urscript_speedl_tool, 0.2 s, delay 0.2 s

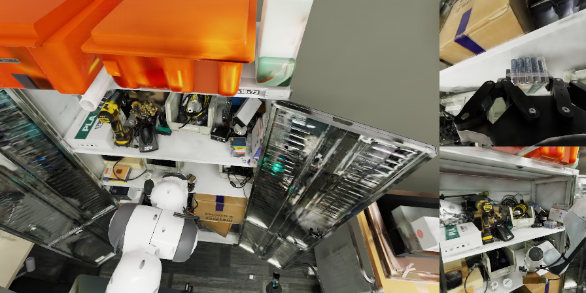R -167 1087 596, 37 79 50, -81 1 59, 55. Camera 1122, 0 79 62, 100 0 0

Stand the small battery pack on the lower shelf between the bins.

speedl(in_tool([-0.003, -0.002, 0.000, 0.00, -0.01, -0.04]), a=5)
rq_move(189)
